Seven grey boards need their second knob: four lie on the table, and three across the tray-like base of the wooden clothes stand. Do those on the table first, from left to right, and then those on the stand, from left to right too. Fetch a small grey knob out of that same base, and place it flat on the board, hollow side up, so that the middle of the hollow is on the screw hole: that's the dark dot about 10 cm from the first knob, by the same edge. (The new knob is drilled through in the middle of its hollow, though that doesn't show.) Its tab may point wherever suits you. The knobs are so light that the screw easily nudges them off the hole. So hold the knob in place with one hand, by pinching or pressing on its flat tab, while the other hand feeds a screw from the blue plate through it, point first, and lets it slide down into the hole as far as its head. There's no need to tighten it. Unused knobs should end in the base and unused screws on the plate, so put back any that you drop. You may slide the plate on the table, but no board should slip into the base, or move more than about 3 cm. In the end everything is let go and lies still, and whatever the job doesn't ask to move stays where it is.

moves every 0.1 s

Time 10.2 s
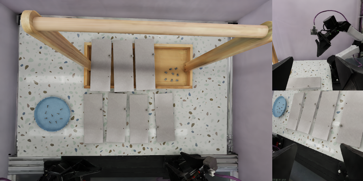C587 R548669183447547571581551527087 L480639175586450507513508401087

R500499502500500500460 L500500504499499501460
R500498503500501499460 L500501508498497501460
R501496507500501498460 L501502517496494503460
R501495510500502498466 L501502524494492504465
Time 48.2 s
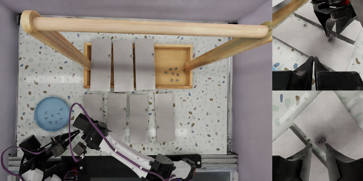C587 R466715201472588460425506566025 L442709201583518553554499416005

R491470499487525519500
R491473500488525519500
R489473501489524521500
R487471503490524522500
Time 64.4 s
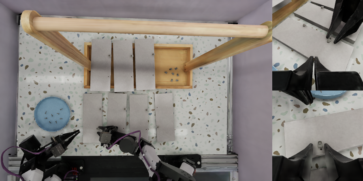C587 R465718202405525521521500598020 L442709201583518553554499416005

R500501500499500500485
R500500500499500500490
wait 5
R500498499
R500496499
R499492500
R499489500
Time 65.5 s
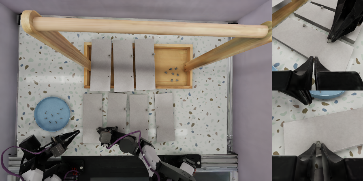C587 R465718202406525521522501598009 L442709201583518553554499416004

R499488500
R499486500
R499486500
R498486501
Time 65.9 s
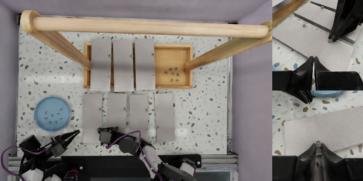C587 R465718201406527520522502598009 L442709201583518553554499416004

R498487501502499502500
R497487501503499502500
R497486502503499503500
R497486502503500503500
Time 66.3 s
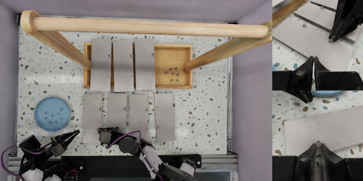C587 R465718201406528520522503598009 L442709201583518553554499416004

R497487502503500503500
R497488502503500503500
R496488502503500503500
R496489503503500503500
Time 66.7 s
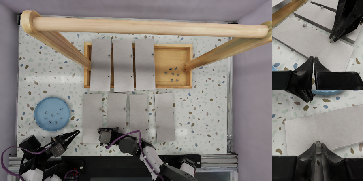C587 R466718201407529520522503598009 L442709201583518553554499416004

R496489503503500504500
R496489503503500504500
R496489503503500504500
R496489503503500504500
R496489503503500504500
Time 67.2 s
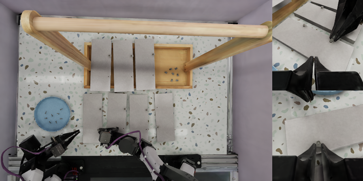C587 R466718201407530520521502598009 L442709201583518553554499416004

R496490503502500504500
R496490503502500504500
R496490502502500504500
R496491502502500503500
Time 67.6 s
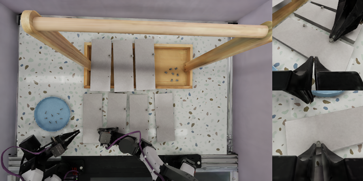C587 R465717201406528520521502598009 L442709201583518553554499416004

R497493502
R498495502
R498496501
R498496501
R498496501
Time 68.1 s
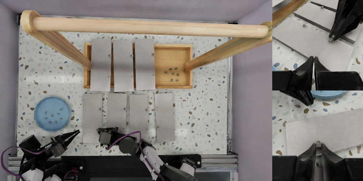C587 R465717201406527520521501598009 L442709201583518553554499416004

R499497501
R499498501
hold
hold
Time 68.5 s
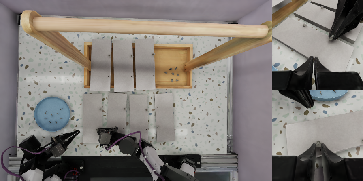C587 R465716201406526520521501598009 L442709201583518553554499416004

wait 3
R502502501 L503501500500503500496
R503502502499501500500 L505501500499505500496
R506502502 L511502501499510499496
R508502501 L514501503499513500496
R510502501 L516499505500515500496
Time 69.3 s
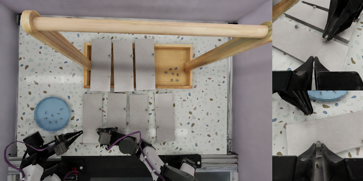C587 R465715201405526520521501598009 L447711200589518543544494411004

R512502502 L516498506501515501496
R513505501 L515498507502515501496
R513509500 L515499507502515501496
R512512499 L516500506501515501496
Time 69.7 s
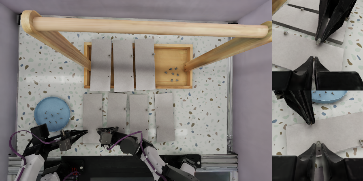C587 R465714202405524520521500598009 L452712201595518527528493404004

R510512499 L516500504501515501496
R510513499 L512499503501511501496
R510514499498501497500 L509499503500509500496
R511516499498501497500 L507500501500508500496
